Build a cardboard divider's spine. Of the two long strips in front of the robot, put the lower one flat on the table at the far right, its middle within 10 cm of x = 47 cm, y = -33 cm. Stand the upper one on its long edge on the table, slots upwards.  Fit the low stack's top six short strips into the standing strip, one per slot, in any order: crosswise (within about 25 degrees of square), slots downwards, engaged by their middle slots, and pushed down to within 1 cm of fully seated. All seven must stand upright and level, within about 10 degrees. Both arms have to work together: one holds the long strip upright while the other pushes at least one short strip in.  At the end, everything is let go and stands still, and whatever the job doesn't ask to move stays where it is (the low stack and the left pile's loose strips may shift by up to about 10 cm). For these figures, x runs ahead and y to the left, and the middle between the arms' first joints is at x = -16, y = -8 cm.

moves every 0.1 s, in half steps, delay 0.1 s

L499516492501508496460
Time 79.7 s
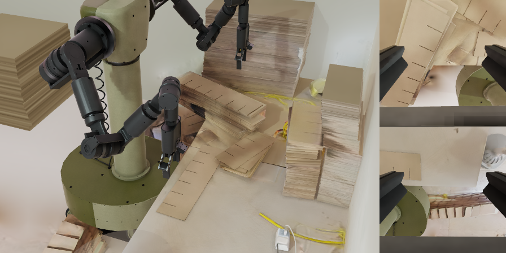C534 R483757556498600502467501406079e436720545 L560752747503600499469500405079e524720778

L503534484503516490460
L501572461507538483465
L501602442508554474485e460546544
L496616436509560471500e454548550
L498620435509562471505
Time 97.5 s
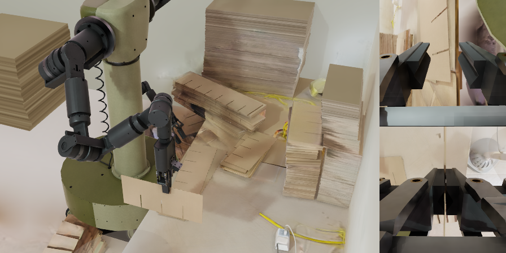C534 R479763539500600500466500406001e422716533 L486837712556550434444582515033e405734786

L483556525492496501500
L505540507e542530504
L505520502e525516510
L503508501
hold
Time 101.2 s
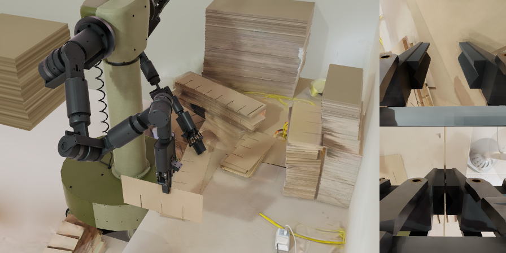C534 R479763539500600500466500406001e422716533 L512841693549564441459577549033e426747785

L490464497
L479474514492496503500
L459492529485492505500
L422498562472482510500
L398488579460476512500
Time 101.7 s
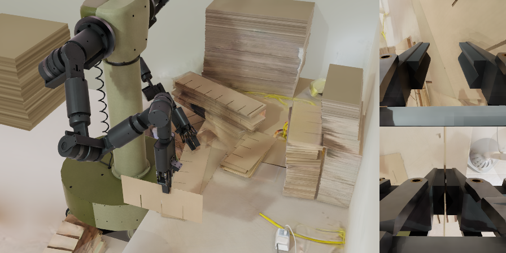C534 R479763539500600500466500406001e422716533 L504836698552560438454580539033e415742785

L394502584462476513500
L409512577465480510500
L448536550480488505500
L483556525494494500500
L505538507e541530507
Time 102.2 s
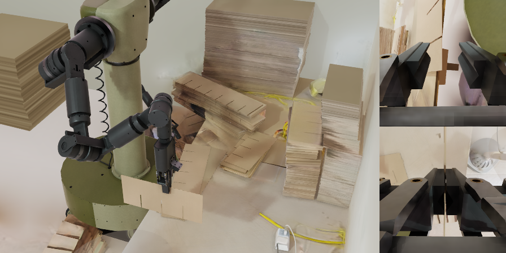C534 R479763539500600500466500406001e422716533 L482842716557548433443581509033e406735785

L504518499e525516517
L500508500
hold
hold
hold
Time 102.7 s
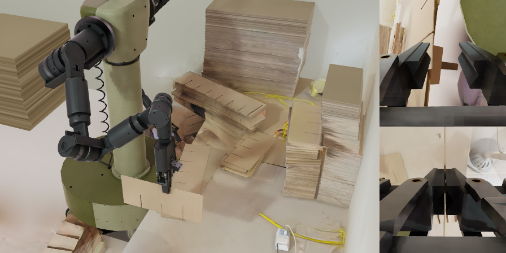C534 R479763539500600500466500406001e422716533 L482846716558547433443582508033e410738787

hold
L497464499
L493430498501502502500
L489418500
L494420502
L496454501
L494490502e497494516
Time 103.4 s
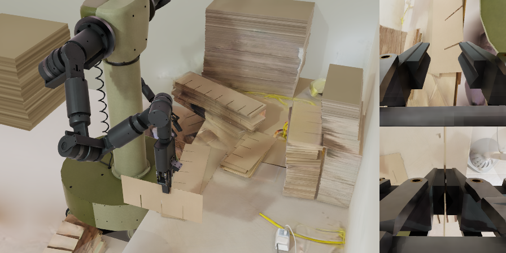C534 R479763539500600500466500406001e422716533 L483829715558547433443582508033e400729792

L498500501e504502511
hold
hold
L529506479507506495500
L557510458516514492500
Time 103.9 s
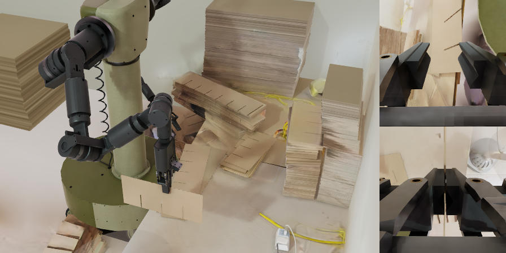C534 R479763539500600500466500406001e422716533 L482829715557548433443581510033e401729794

L590514432529522487500
L607522419540528486500
L607528419538528487500
L597534427534526488500
L559532458521514493500
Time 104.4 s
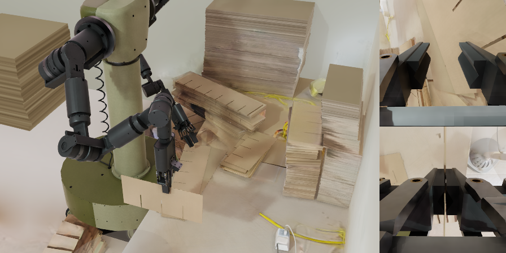C534 R479763539500600500466500406001e422716533 L506835697548561437457579544033e417742791

L525526487507504495500
L488526502501500502500
L477518506
L473512507501498502500
L470510506501494502500
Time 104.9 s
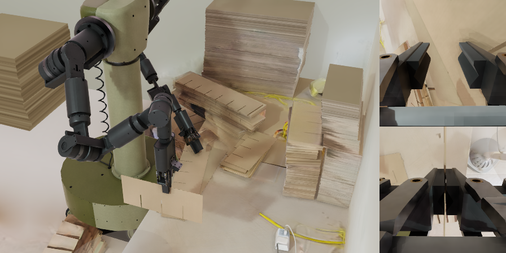C534 R479763539500600500466500406001e422716533 L509841694547564439460577550033e424746786

L472506504500492500500
L470502504500492500500
L483482500
L497464497
L485474512491496503500
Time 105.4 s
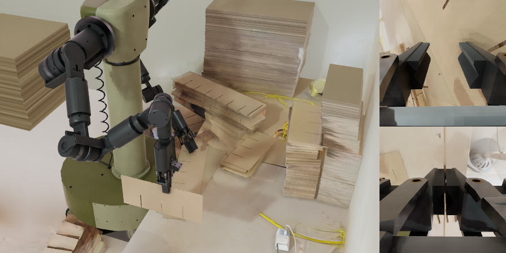C534 R479763539500600500466500406001e422716533 L504839695550564442458577548033e414741780

L467492527483490506500
L438496558468480511500
L416488581454472514500
L421506581460476512500
L442520563469480507500
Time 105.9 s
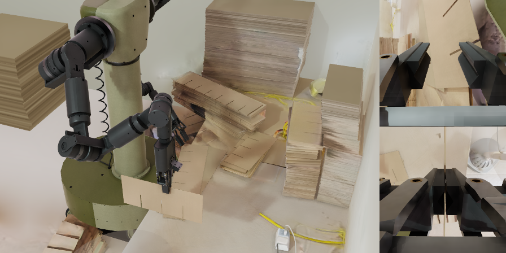C534 R479763539500600500466500406001e422716533 L489836707555552434446582519033e407736786

L471536538482488502500
L490550519494496500500e546532503
L501534504e536524506
L503518501
L502504499
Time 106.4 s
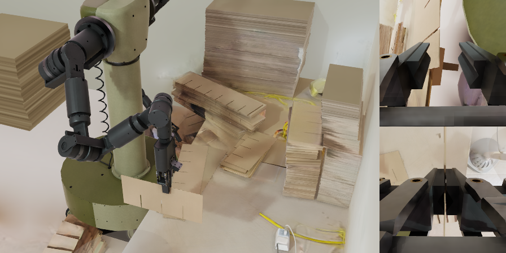C534 R479763539500600500466500406001e422716533 L483845715559546433443582506033e412739787

hold
hold
hold
L509500490
L519500481
L530502472500502500500
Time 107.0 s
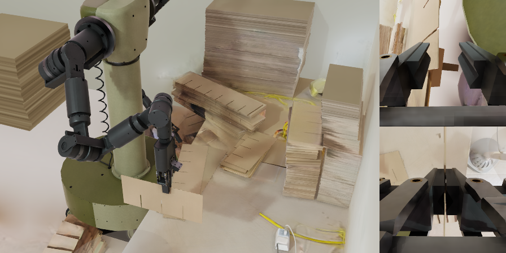C534 R479763539500600500466500406001e422716533 L484846714558546433443582506033e413740786

L539504467
L535506468
L526506472502502499500
L517502481e512508504
L512500487e510506509
